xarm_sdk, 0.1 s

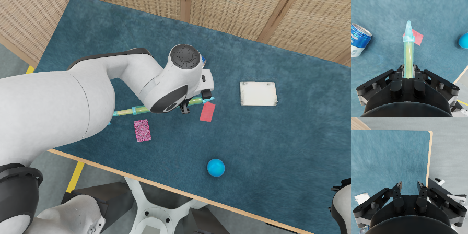R 292 -519 203, -1 0 -100, -100 2 1, 48. L 488 -1 111, -2 -1 -100, -90 -43 2, 23. Camera 244 -45 905, 23 6 -97, 27 -96 0
right.set_servo_cartesian([292.4, -518.8, 203.2, 179.5, 0.1, -91.2])
right.set_gripper_position(479)
left.set_servo_cartesian([487.6, -0.9, 111.5, 178.6, 0.0, -64.6])
left.set_gripper_position(232)

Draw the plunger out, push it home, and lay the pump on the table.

right.set_servo_cartesian([294.1, -521.3, 202.3, 179.5, 0.0, -91.2])
right.set_gripper_position(481)
left.set_servo_cartesian([472.5, -7.3, 110.5, 179.8, 0.0, -77.8])
left.set_gripper_position(4)
